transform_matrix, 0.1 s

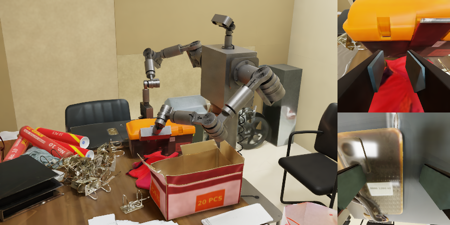R 345 -377 55, 0 5 -100, -1 -100 -5, 81. L 435 19 154, -10 -78 -62, -99 12 0, 33. Camera 942 1680 934, -32 -88 -34, -94 34 0
right matrix: 1.000 -0.014 0.000 0.345 -0.014 -0.999 0.046 -0.377 -0.001 -0.046 -0.999 0.055; gripper: 0.081
left matrix: -0.077 -0.993 -0.095 0.435 -0.613 0.122 -0.780 0.019 0.786 -0.002 -0.618 0.154; gripper: 0.033

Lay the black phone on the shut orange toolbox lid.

right matrix: 1.000 -0.010 -0.002 0.343 -0.010 -0.999 0.053 -0.372 -0.003 -0.053 -0.999 0.052; gripper: 0.082
left matrix: -0.076 -0.993 -0.095 0.435 -0.613 0.122 -0.781 0.019 0.786 -0.001 -0.618 0.154
